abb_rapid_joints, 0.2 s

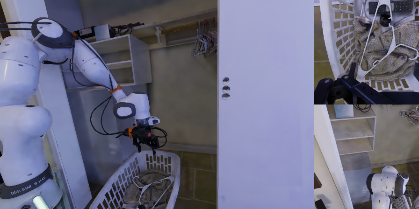R joints 39 22 -47 -142 37 154 -61, 450 -107 442, -1 0 -100, -38 93 0, 88. Camera 81 -621 849, 67 71 -21, 71 -70 -10
MoveAbsJ [39.5,22.3,-47.2,-142.5,37.4,153.8,-61.3], vmax, fine, tool0;
g_MoveTo 87.6;

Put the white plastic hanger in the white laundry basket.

Stop;
